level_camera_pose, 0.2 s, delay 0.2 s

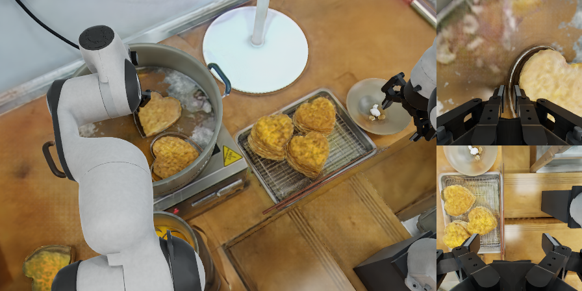R 404 756 384, 3 100 -3, 50 -4 -87, 85. L -238 922 508, 0 100 7, 99 0 11, 13. Camera 1182, 0 92 40, 100 0 0
R601689346503600497550496413085 L441731377500600507599500511013

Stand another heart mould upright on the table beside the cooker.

L441732377499600507599500511013
